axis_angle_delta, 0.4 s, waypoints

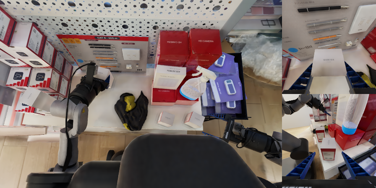R 217 -308 90, 35 86 -37, 93 -38 0, 91. L 446 237 125, 80 -18 -57, -22 -97 0, 70. Camera 145 21 838, 28 1 -96, 4 -100 0

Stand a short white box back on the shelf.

right position: 0.0 0.0 0.0; rotation: 0.66 -0.43 0.62 0.1; gripper: 9.2
left position: -0.1 0.0 -1.9; rotation: 0.29 0.95 0.13 0.3; gripper: 5.3
